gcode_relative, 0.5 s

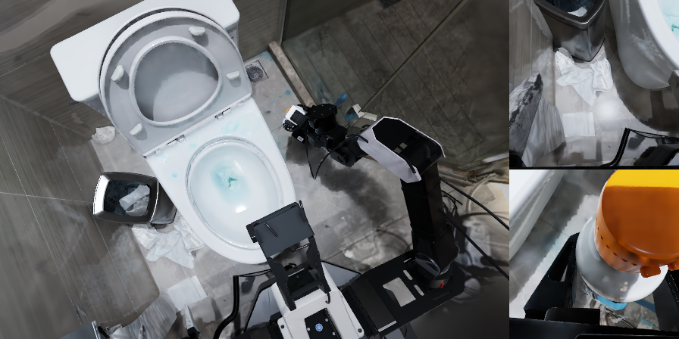R 494 -217 445, 76 13 -63, 42 -84 34, 49. L 137 321 569, 82 -1 -57, -2 -100 -1, 101. Camera 245 38 1352, 16 -8 -98, -43 -90 0

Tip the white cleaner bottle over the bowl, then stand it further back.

T1 G91 G1 X-16.5 Y25.4 Z66.9 A-17.1 B-2.0 C10.4 S6.1
